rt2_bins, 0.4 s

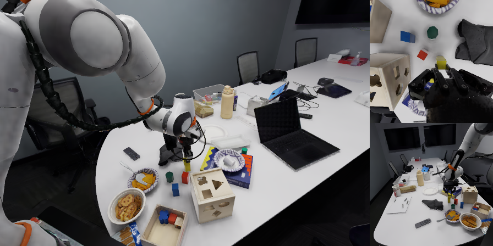R 550 -138 91, -2 1 -100, 80 60 -1, 30. Camera 33 -380 683, 76 35 -55, 38 -92 -7

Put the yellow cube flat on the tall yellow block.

0 128 128 128 128 127 128 255
